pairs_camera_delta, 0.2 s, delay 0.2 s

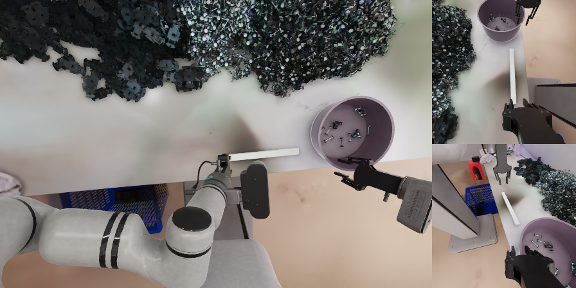R 365 69 582, -51 -23 83, 17 -97 -16, 35. L 32 59 553, 21 -19 96, 10 98 17, 34. Camera 628, 1 17 -99

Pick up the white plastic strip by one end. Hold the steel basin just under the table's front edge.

R: position x=+6 y=+2 z=-15 rotation rx=+0.0 ry=+0.0 rz=+0.1 grip=+1 | L: grip=+1
